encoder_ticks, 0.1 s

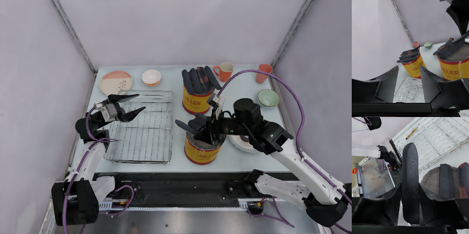R joints 42 53 62 -36 -27 13, 144 -58 308, 28 87 -40, 81 -44 -39, 38. L joints 4 58 30 69 68 -12, 256 167 351, 36 -90 25, -79 -43 -43, 50. Camera -176 11 953, 52 2 -86, 0 -100 -2
2529,2646,2753,1635,1737,2191,38,2099,2713,2387,2828,2824,1911,50

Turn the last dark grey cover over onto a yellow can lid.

2624,2578,2732,1545,1894,2104,24,2113,2724,2364,2941,2762,1720,51
